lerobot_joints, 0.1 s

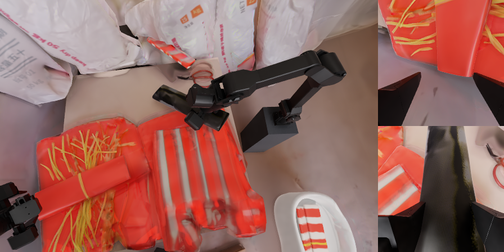R joints 7 98 79 -48 16 40, 303 -188 553, 46 8 -89, 9 -99 -5, 57. L joints 63 128 122 -62 6 116, 522 437 551, 37 -10 -92, -82 42 -38, 86. Camera 133 65 1184, 22 -27 -94, -78 -63 -1
{"right_j1.pos": 6.9, "right_j2.pos": 98.0, "right_j3.pos": 78.5, "right_j4.pos": -47.9, "right_j5.pos": 16.3, "right_j6.pos": 39.9, "right_grip.pos": 66, "left_j1.pos": 62.8, "left_j2.pos": 128.0, "left_j3.pos": 121.7, "left_j4.pos": -61.8, "left_j5.pos": 6.4, "left_j6.pos": 115.6, "left_grip.pos": 100}

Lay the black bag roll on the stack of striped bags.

{"right_j1.pos": 17.1, "right_j2.pos": 99.1, "right_j3.pos": 82.6, "right_j4.pos": -54.2, "right_j5.pos": 17.9, "right_j6.pos": 50.7, "right_grip.pos": 18, "left_j1.pos": 62.8, "left_j2.pos": 128.0, "left_j3.pos": 121.7, "left_j4.pos": -61.8, "left_j5.pos": 6.4, "left_j6.pos": 115.6, "left_grip.pos": 100}
